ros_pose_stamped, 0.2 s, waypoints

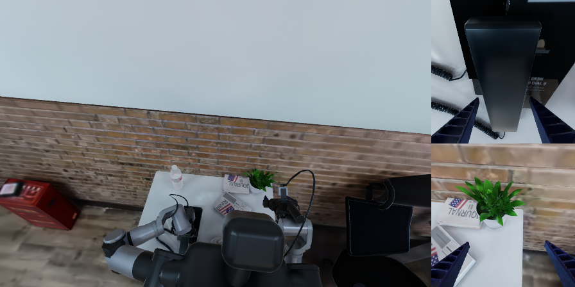R 445 -232 229, 82 9 -56, 12 -99 2, 103. L 247 234 53, 9 0 -100, 0 -100 0, 70. Camera -109 65 1265, 65 4 -76, 10 -100 3
right_pose: {position: {x: 0.4452, y: -0.2322, z: 0.2292}, orientation: {x: -0.882, y: -0.058, z: -0.467, w: 0.021}}
right_gripper: {position: 0.1034}
left_pose: {position: {x: 0.2468, y: 0.2341, z: 0.0525}, orientation: {x: 0.999, y: 0.002, z: 0.044, w: 0.001}}
left_gripper: {position: 0.0704}

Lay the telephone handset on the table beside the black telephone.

left_pose: {position: {x: 0.2460, y: 0.2347, z: 0.0505}, orientation: {x: 0.999, y: 0.002, z: 0.044, w: 0.002}}
left_gripper: {position: 0.0289}
